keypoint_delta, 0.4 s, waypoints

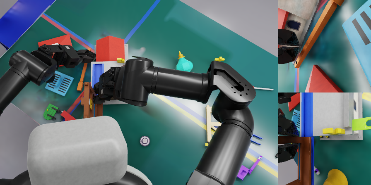R -170 988 284, -49 87 -1, 3 0 -100, 16. L -198 1097 502, 63 70 34, -58 13 81, 0. Camera 1114, 0 96 29, 100 0 0

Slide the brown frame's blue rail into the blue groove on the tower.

R500500510501500485500500517 L494514492496505495496505495
